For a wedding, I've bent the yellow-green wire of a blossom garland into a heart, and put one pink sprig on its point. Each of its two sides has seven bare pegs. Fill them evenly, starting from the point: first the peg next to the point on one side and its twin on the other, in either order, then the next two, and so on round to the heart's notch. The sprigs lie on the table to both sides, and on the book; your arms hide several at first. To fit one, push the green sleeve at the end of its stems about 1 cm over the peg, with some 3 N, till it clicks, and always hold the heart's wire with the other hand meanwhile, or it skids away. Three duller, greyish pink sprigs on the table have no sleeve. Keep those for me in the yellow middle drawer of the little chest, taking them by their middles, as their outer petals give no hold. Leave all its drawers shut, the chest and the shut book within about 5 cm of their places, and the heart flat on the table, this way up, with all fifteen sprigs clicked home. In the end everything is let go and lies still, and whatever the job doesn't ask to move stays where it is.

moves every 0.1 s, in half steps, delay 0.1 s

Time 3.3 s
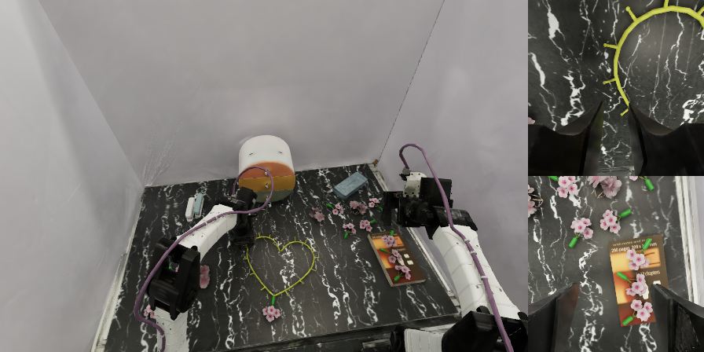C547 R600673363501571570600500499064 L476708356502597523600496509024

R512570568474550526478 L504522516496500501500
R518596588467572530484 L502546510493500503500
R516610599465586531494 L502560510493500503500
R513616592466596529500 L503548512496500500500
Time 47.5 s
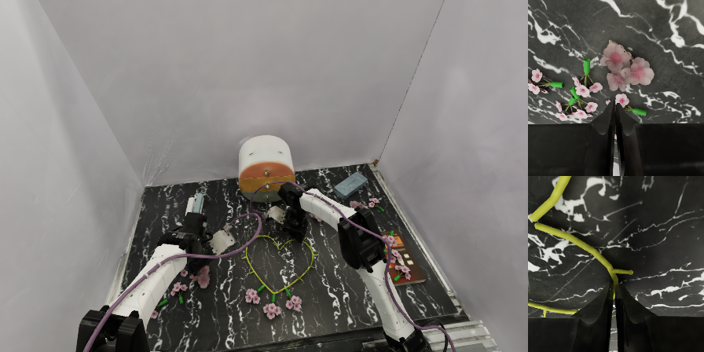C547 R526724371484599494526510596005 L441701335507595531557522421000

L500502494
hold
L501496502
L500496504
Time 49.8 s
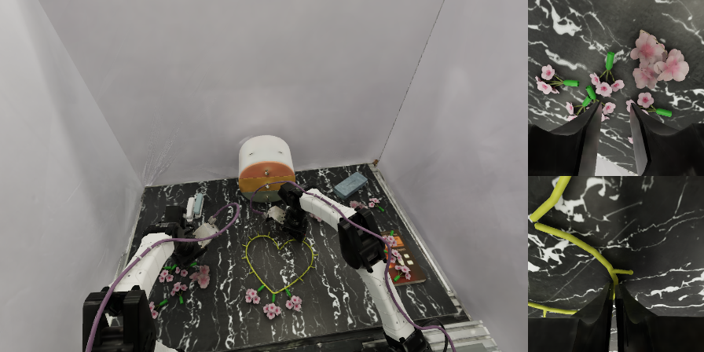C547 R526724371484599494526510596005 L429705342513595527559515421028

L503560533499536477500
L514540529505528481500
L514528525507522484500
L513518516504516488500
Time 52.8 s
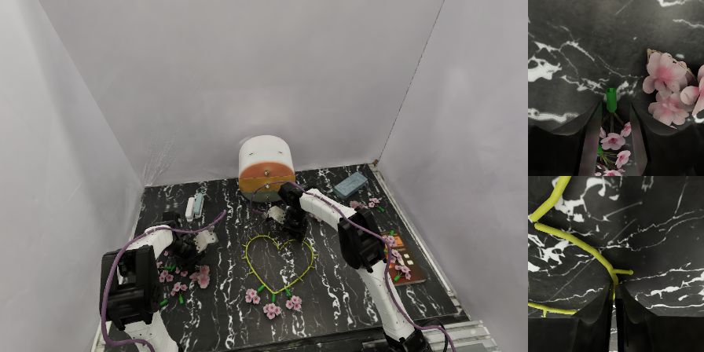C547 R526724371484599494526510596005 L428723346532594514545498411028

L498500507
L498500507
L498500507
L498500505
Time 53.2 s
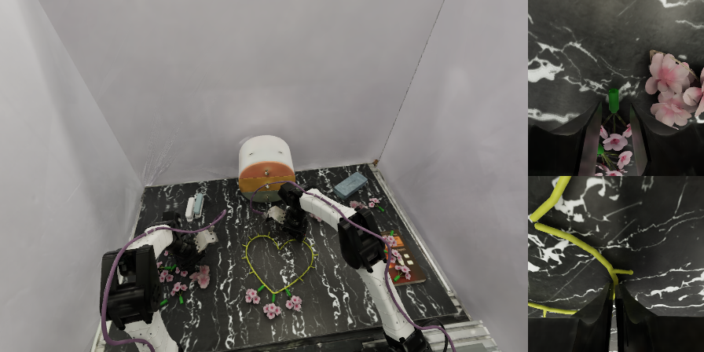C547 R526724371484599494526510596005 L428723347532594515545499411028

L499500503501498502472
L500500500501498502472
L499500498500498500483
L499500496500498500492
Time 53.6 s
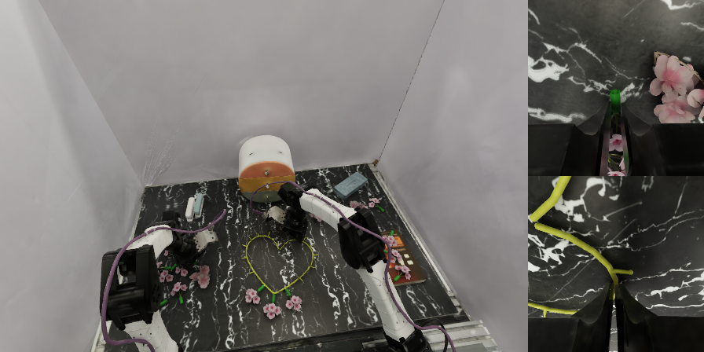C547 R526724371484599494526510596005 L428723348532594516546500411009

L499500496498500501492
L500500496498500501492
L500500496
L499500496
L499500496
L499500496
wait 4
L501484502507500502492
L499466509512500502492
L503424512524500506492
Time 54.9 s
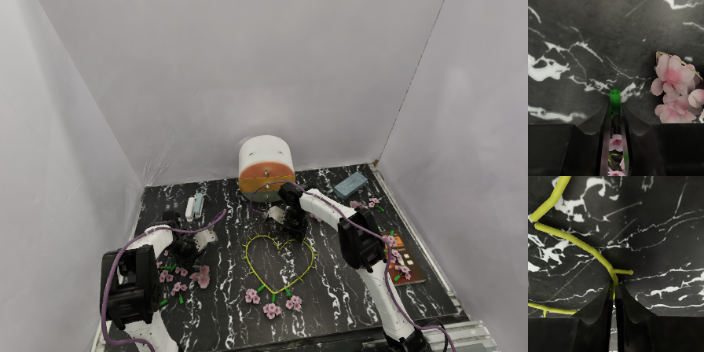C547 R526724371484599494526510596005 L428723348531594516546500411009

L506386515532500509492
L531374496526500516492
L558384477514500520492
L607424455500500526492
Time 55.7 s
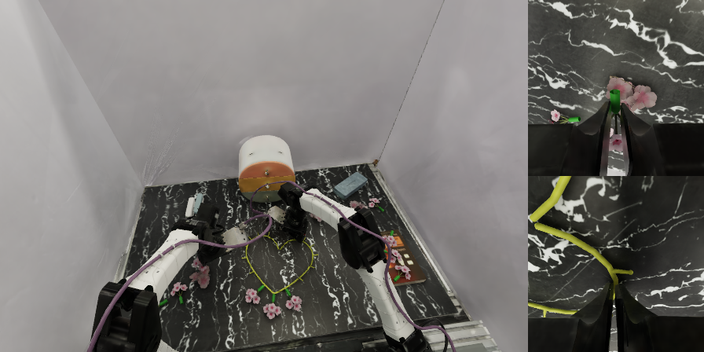C547 R526724371484599494526510596005 L454702341514596523535517408009

L617500469501476534492
L580532479497476531492
L551554486499478530492
L518566497501480523492
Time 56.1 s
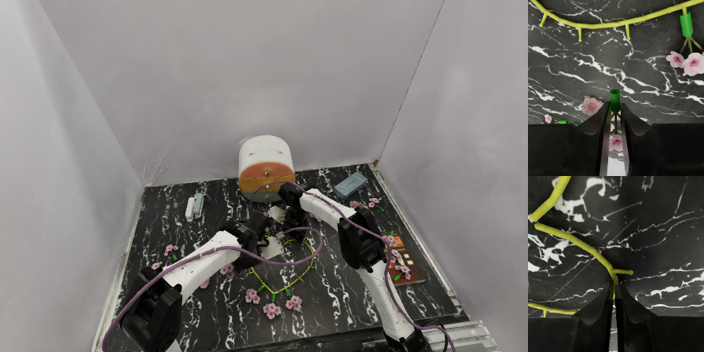C547 R526724371484599494526510596005 L475703334499598521534520408009

L503568507505484517492
L500560515508490510492
L503558514510494503492
L507548512509498501492
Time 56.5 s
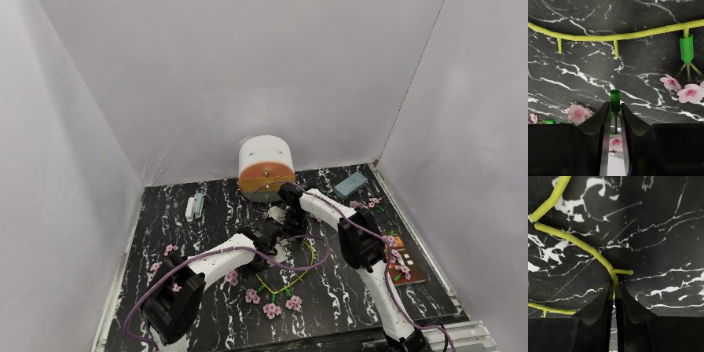C547 R526724371484599494526510596005 L476713333489598518539521410009

L510538513508500499492
L513528516510500498492
L512524515508500499492
L508520510506500500492
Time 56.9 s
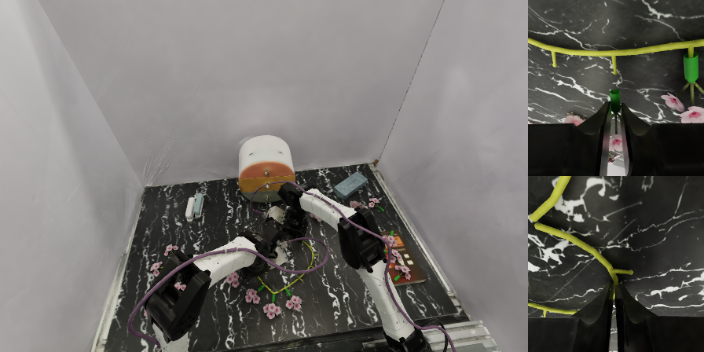C547 R526724371484599494526510596005 L476717334490597520540522411009

L505516507
L504512505
L501512504
L501512504
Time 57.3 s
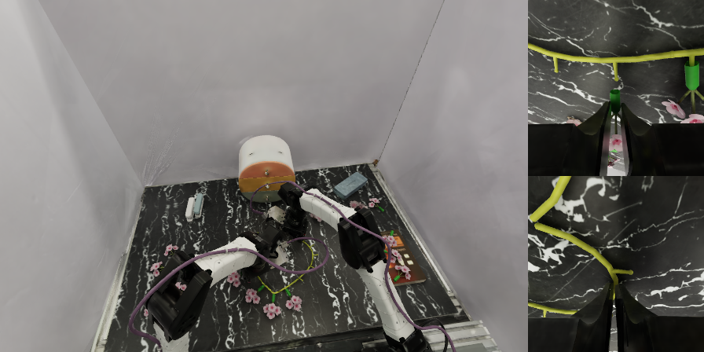C547 R526724371484599494526510596005 L477718335490597521540523411009

L501510502
L501506502
hold
hold
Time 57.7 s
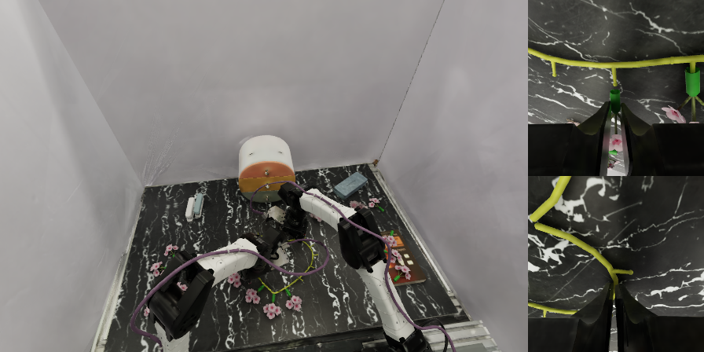C547 R526724371484599494526510596005 L477720335490597522539524411009

hold
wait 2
L502502499502500499492
L504504499503502497492
L504504499
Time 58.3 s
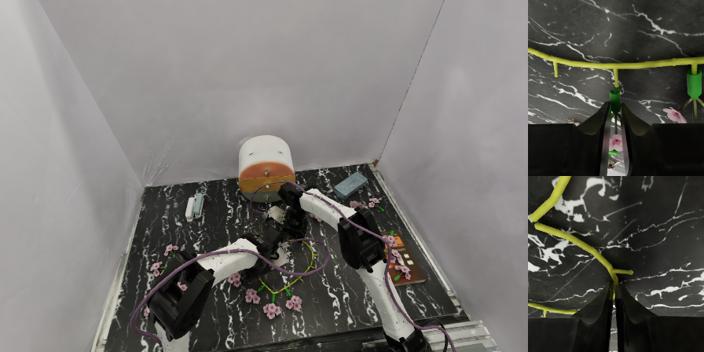C547 R526724371484599494526510596005 L477720336490597523539525412009

L504500500
L506494504
L506492504
L505492502
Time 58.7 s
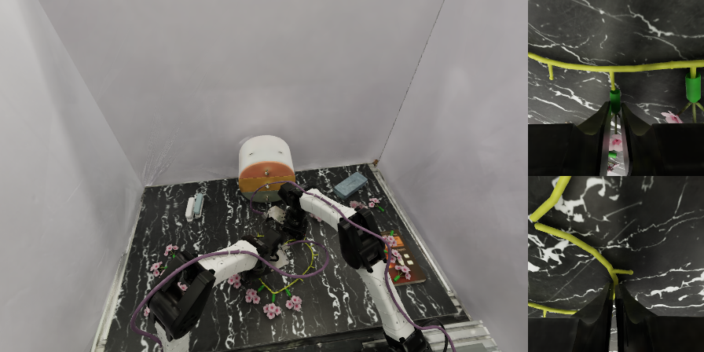C547 R526724371484599494526510596005 L477721335490597523539525412009

L505494502
L505494502
L503494501
L503494501
L503494501
L503494501
L503494501
L503494501
L503494501
L502496499
L502498499
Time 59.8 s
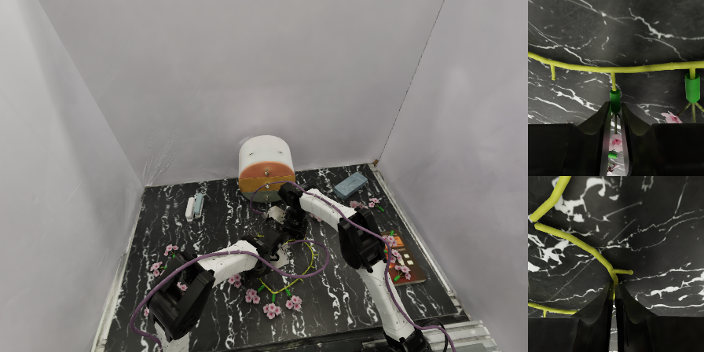C547 R526724371484599494526510596005 L478721335491597524539526412009

hold
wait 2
L510502504500500496492
L521502509502500488492
L526502511504498488492
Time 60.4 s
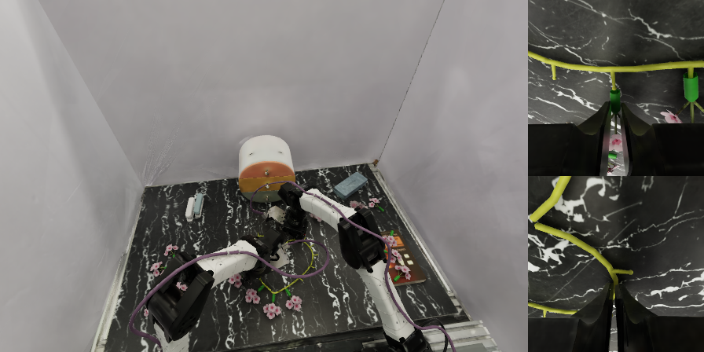C547 R526724371484599494526510596005 L478720335492597524540525412009

L527502513506498487492
L525502514506498487492
L525502514506496487492
R483518479488500507497 L551490536514498475492
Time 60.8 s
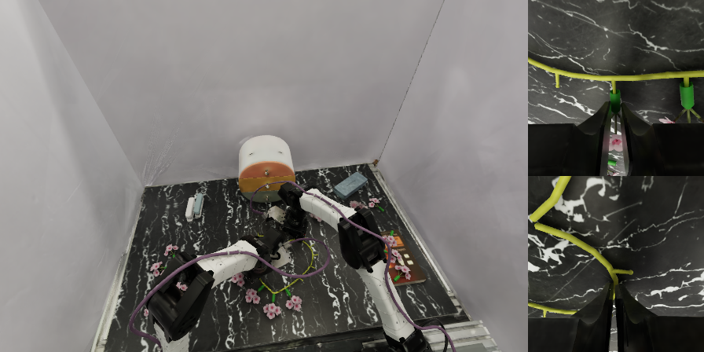C547 R526724371484599494526510596005 L480721337495597525540525412009

R469538459477502513497 L579476559524502463492
R447532442470502523497 L613460584535504447492
R428528427463504532497 L644444608547508434492
R422526423459504533497 L653436616551508428492
R416524417458504536497 L658430616551510428492
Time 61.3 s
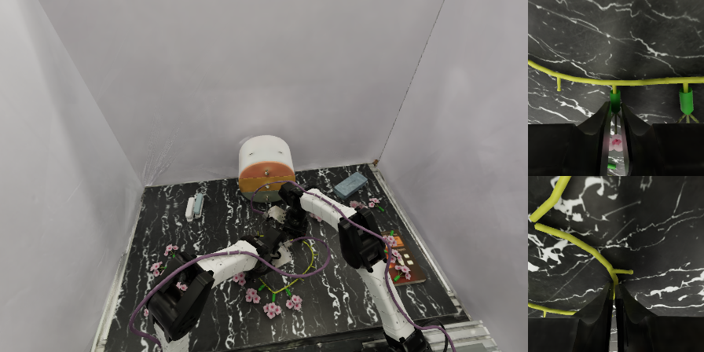C547 R526724371484598493527511596005 L481721338497596527541526412009

R414522418458504536497 L655430613549510429492
R413522416460502535497 L652430612550510431492
R429526429465502527497 L628446594542508443492
R445530442471502520497 L601460576531506453492
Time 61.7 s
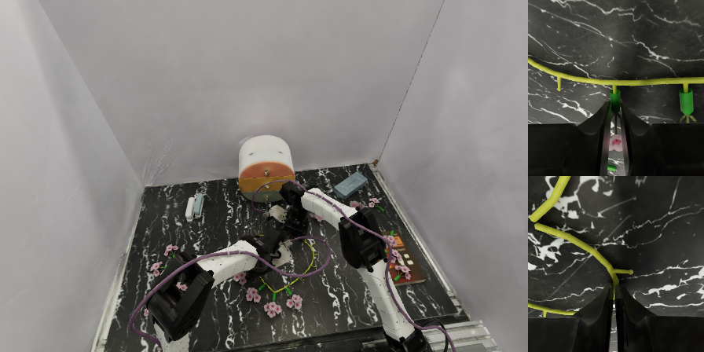C547 R527724372483598493527511596004 L482721338498596528541526413009

R457532450475500514497 L580470561526504464492
R469534459480500510497 L559478545519502473492
R476532467483500507497 L544484534513502480492
R486530475488498503497 L529488523510500487492
R491522482492498501497 L519494514505500491492
R496516489496498500497 L506498504501500497492
R495506493497498499497 L501500502500500500492
R497498497502498499497 L497502497497500503492
R497498497 L497502497
R497498497 L497502497
R497498497 L497502497
R497498497 L497502497
R497500497 L499502496
R497498497 L499500496
R497498497
R497498497
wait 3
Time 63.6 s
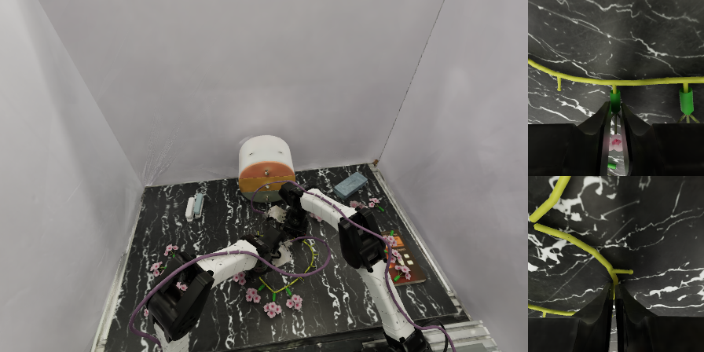C547 R526724371484598494526511596004 L481720338497596526541525412009

L501504502
L501504502
L501504502
R502496499500500500519 L501504502502500499514
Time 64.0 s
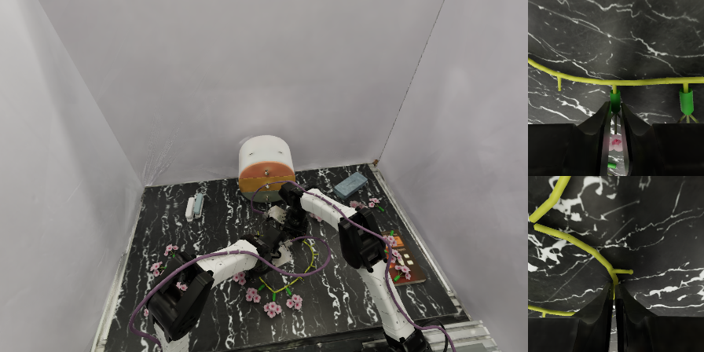C547 R526725371484598494526510596004 L481720338497596526541525412009

R502492499500500500519 L503504501502500499514
R502484499498500501516 L503502503501500497513
R503478503 L504498505503500497500
R501462504503500501500 L506482509508498493500
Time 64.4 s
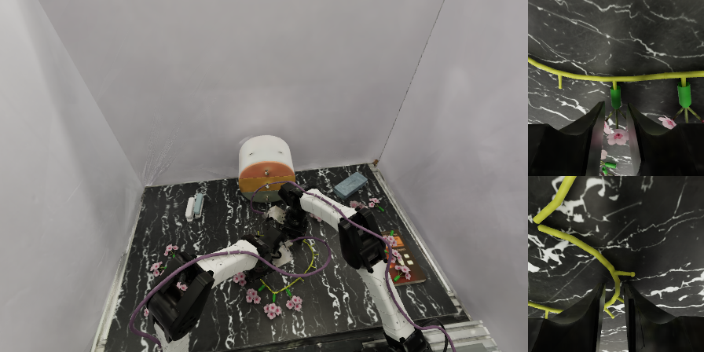C547 R526724371484599494526510596021 L482720337497596526540525412022

R500448506506500504500 L506464510513498490500
R502416510512504508508 L510434515517496484500
R501384514518506512508 L512406519523492478500
R536366509517528506506 L507404519521484477500
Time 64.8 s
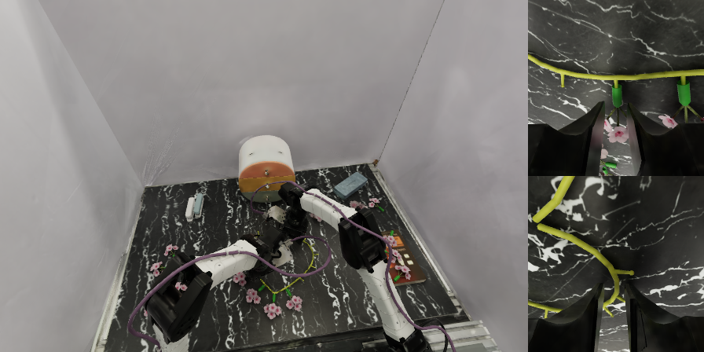C547 R526723372484599495526509596026 L482718338499596528541526413022

R572366504513548501500 L502414516515478477500
R626398493506576493500 L490436523502462478500
R670432490499596487500 L479452528494450479500
R694462490499608487500 L468464545489436478500
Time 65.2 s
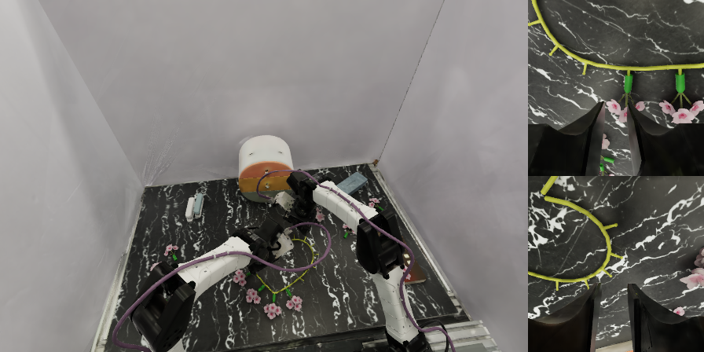C547 R534707373482598507544501590029 L484706340506594534551527418022

R689472500506612489500 L467480552487430477500
R680472504514610492500 L473500541484440483500
R673468513522608496500 L478508526484452487500
R672468516527608498500 L482510531483446485500
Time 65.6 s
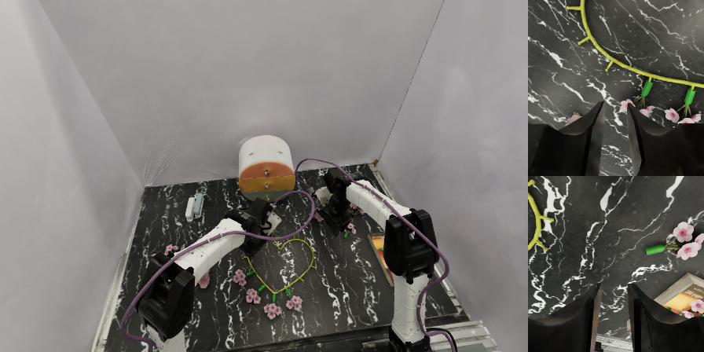C547 R564707371495599512583497555029 L480703349504595532575518436022

R673470518530608501500 L481512544484434483500
R671472518531606503500 L479534551483414479500
R666472518534602504500 L475556546480398478500
R649474518534592504500 L482566526481400480500
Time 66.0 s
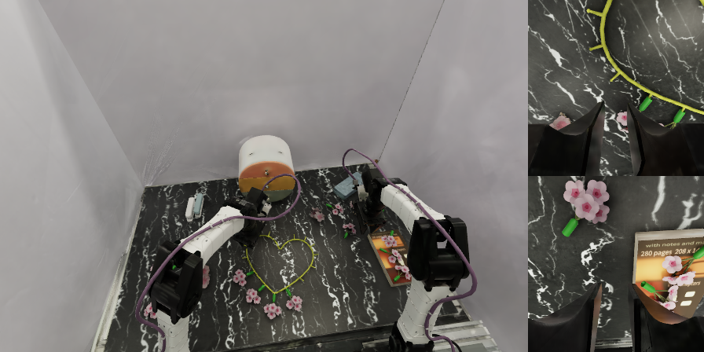C547 R591706371506597522600493505029 L478706356502597526592508461022

R636478517535584506500 L493566516484408481500
R606486518535572506500 L502546510490430487500
R585494520532564505500 L503530512496446489500
R554496522527548504500 L501514513501464491500
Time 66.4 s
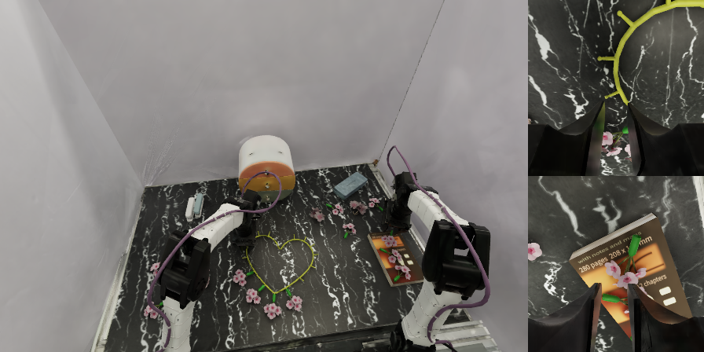C547 R611708371515594530594496465029 L476716357499599516600501499022

R533494523522536502500 L498504516504476494500
R521486522518524502500 L496498517505486496500
R517480517513516499500 L495498515505490496500
R517478510510512498500 L495498515506492498500
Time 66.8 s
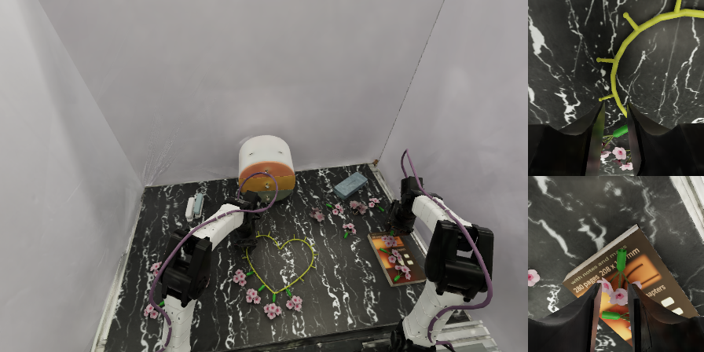C547 R614710373518592534587501451029 L477718357499599515600499508022

R517478506508510499500 L493500516506492498500
R517478504506508498500 L494500513506494498500
R516478502506508498500 L496500510
R514478503506506498500 L497500503
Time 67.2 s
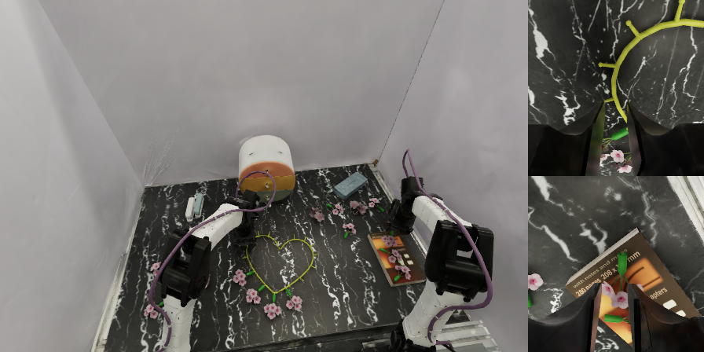C547 R615710373518592535586502449029 L477717359500599517599498511022

R510478504506504498500
R506484504 L499500496
R502490506 L498500494
R501496504 L498500494
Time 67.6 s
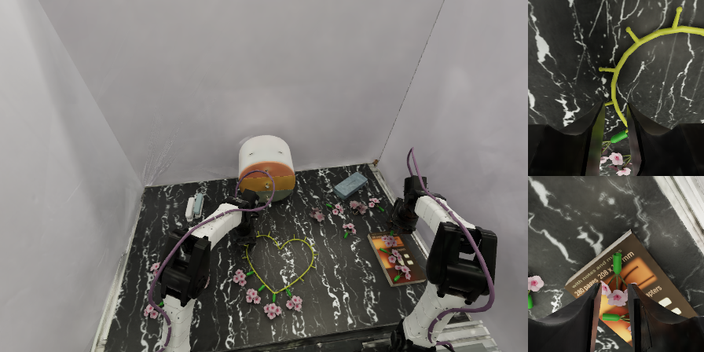C547 R616708373520591536585502447029 L477717360500598518599497512022

R501498504 L498500494
R501498504 L499498496
R501498504
L499496498
